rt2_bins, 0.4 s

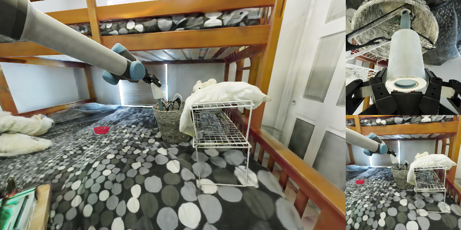R 344 -710 417, 7 -78 -62, 100 8 1, 60. Camera -396 -289 475, 76 -57 -30, -60 -80 -1

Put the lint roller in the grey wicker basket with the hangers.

0 125 109 64 142 128 105 195
